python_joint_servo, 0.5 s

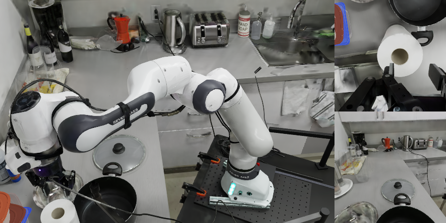R joints 34 33 26 -61 -14 91 -50, 451 544 368, 0 1 -100, -96 -30 0, 56. Camera -77 952 1165, 31 -71 -64, -92 -40 0
arm.servo_j([0.598, 0.574, 0.450, -1.065, -0.250, 1.592, -0.878])
arm.gripper.move(0.056)

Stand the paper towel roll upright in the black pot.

arm.servo_j([0.649, 0.661, 0.457, -0.971, -0.287, 1.575, -0.948])
arm.gripper.move(0.057)
